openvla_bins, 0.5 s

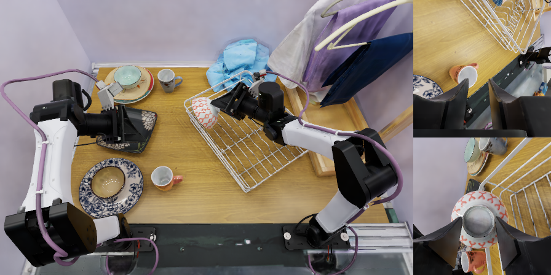R 43 -113 839, -71 -45 55, 50 24 83, 50. L -196 0 715, 71 -2 70, 70 -6 -71, 30. Camera 853, 0 -49 -87

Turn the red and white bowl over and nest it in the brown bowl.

103 143 107 125 70 164 25 150 93 127 124 172 86 92
